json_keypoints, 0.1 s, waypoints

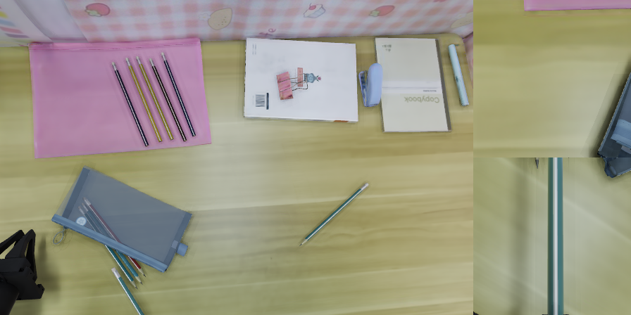R 188 50 69, 57 15 -81, 50 -84 19, 6. L 386 268 69, 76 -1 -65, -2 -100 0, 14. Camera 403 -47 624, 17 -7 -98, -6 -100 6
{"right": {"points": [119.3, 31.2, 165.7, 181.2, 60.6, 66.3, 194.3, 38.7, 71.4]}, "left": {"points": [294.7, 269.6, 147.1, 385.3, 250.9, 68.8, 386.0, 285.2, 68.9]}}

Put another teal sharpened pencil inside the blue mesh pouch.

{"right": {"points": [117.4, 45.8, 163.8, 182.5, 73.0, 66.2, 192.5, 56.2, 70.3]}, "left": {"points": [294.6, 269.0, 146.9, 385.3, 250.4, 68.6, 386.0, 284.6, 68.8]}}
